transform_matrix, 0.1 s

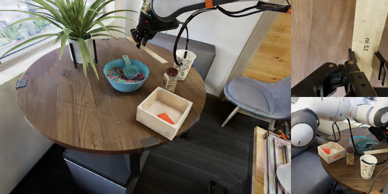R 785 -99 87, 26 -16 -95, 42 91 -4, 26. Camera 423 523 399, 33 -67 -66, -85 -51 10
matrix: -0.871 0.420 0.255 0.785 0.392 0.907 -0.156 -0.099 -0.297 -0.036 -0.954 0.087; gripper: 0.026

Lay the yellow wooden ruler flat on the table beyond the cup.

matrix: -0.864 0.424 0.273 0.802 0.385 0.904 -0.184 -0.107 -0.325 -0.054 -0.944 0.059; gripper: 0.000
